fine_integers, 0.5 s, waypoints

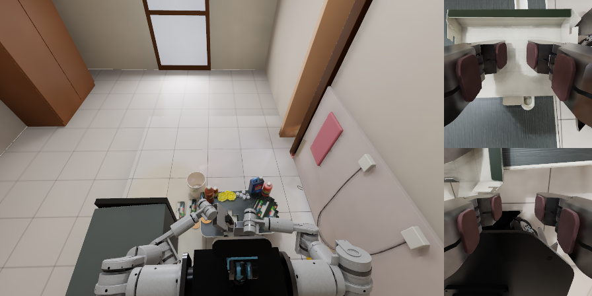R 323 -124 27, -7 1 -100, -5 -100 0, 60. L 427 -57 18, -2 -47 -88, -100 5 0, 40. Camera -86 66 1549, 65 -3 -76, -3 -100 2
32334,-12380,2653,-31334,848,1048,6021,42669,-5749,1810,18994,-19934,4708,4025

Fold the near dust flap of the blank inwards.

32761,-12172,2862,-31318,1140,1021,5905,42614,-5694,1875,18970,-20004,4536,4041
